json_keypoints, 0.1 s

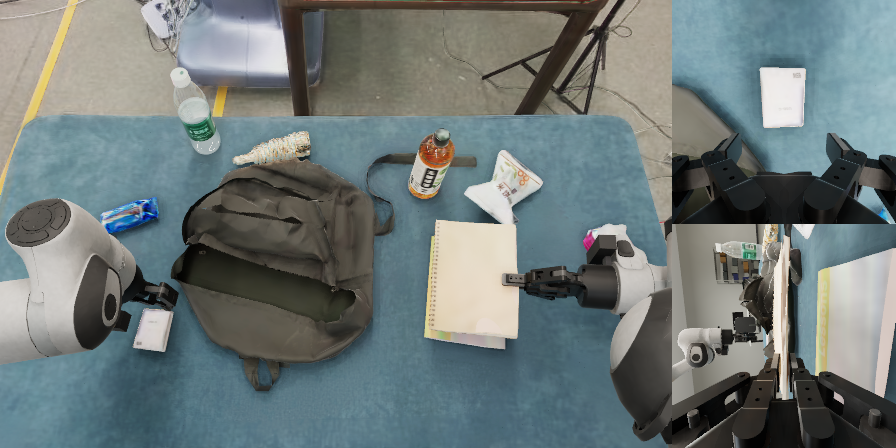R 452 -355 102, 16 95 -26, -4 -26 -97, 8. L 425 306 86, -6 2 -100, 12 99 2, 81. Camera 243 -37 876, 39 0 -92, -1 -100 0
{"right": {"points": [433.4, -469.8, 132.9, 452.7, -351.8, 115.4, 451.4, -359.1, 87.9]}, "left": {"points": [432.2, 303.0, 205.5, 431.1, 355.9, 86.5, 419.5, 255.6, 84.9]}}

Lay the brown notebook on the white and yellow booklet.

{"right": {"points": [433.1, -470.0, 132.8, 452.3, -353.1, 111.2, 451.3, -358.2, 91.8]}, "left": {"points": [431.8, 304.6, 198.6, 424.5, 356.4, 79.4, 413.8, 256.1, 79.1]}}
